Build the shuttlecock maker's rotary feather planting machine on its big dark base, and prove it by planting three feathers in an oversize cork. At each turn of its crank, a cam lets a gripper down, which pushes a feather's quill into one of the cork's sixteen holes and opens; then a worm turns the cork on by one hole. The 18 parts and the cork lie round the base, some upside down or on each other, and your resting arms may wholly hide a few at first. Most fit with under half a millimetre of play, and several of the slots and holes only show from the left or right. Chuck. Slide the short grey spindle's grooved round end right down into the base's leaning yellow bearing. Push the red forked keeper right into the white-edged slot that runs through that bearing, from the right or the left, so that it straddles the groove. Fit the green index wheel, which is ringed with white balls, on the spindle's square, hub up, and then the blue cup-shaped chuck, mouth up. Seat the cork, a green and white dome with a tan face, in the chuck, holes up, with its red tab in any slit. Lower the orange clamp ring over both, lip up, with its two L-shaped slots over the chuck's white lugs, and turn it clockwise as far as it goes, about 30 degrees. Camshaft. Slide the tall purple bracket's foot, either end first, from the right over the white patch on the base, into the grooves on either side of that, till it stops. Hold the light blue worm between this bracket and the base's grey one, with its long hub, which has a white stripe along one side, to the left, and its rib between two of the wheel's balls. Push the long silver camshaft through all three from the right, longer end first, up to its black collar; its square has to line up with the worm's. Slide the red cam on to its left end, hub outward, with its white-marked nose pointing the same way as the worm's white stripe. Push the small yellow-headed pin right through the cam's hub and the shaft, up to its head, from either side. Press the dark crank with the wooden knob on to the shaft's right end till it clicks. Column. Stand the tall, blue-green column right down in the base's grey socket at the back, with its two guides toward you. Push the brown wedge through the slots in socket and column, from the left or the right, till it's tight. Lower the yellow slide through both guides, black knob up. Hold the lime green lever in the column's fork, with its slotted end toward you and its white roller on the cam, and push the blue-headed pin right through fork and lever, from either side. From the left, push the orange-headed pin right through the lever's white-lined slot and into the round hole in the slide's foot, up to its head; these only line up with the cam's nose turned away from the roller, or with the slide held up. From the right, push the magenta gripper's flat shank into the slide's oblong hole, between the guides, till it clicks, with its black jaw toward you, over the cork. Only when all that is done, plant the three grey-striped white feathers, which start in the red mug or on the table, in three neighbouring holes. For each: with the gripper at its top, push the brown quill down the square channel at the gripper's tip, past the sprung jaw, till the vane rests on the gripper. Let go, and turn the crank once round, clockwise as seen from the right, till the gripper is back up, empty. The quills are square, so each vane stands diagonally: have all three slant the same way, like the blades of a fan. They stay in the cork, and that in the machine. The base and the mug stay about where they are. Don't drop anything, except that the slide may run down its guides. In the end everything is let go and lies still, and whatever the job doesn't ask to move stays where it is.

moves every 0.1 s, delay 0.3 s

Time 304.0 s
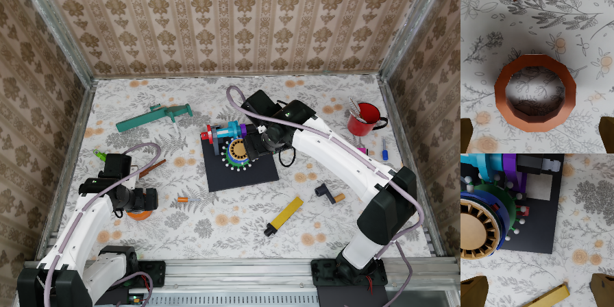C560 R522692367496593536595492531075 L424723339497596528600501509093

R546494470494502501500
R546498468493502501500
R543500468494502501500
R541502468493503502500
